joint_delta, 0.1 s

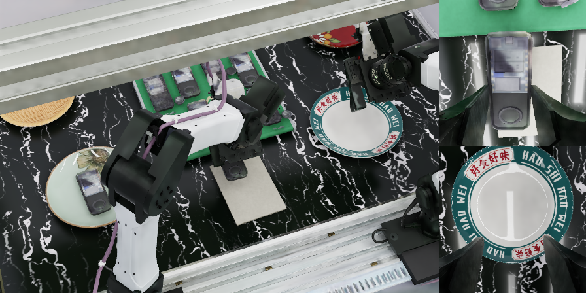R joints 7 66 45 -35 3 5, 268 -278 118, 56 0 -83, 1 -100 0, 64. L joints -56 101 67 -35 -28 -49, 256 31 76, 57 -2 -82, -3 -100 0, 47. Camera -522 323 1198, 57 -20 -80, -33 -94 0

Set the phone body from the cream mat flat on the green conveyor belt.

L624501544508543622454
